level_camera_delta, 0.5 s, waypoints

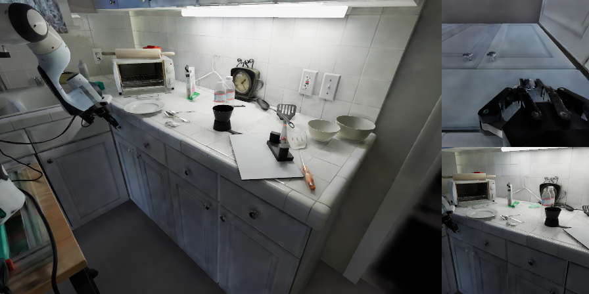R -607 554 1162, 29 91 31, -73 0 68, 32. Camera 419, 1 51 86, 100 -1 0

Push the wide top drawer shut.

R502500500500500500526
